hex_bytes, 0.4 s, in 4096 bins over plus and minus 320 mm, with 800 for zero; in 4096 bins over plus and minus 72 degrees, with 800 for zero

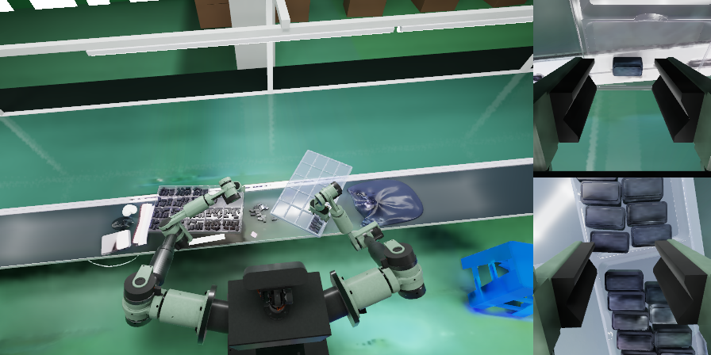R 240 1317 655, 13 96 25, 78 6 -63, 37. L -202 1298 806, 1 90 43, -100 0 2, 37. Camera 1361, -2 83 56, 100 3 0

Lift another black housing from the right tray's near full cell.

7F78048158008008007E78008008008008008007B4
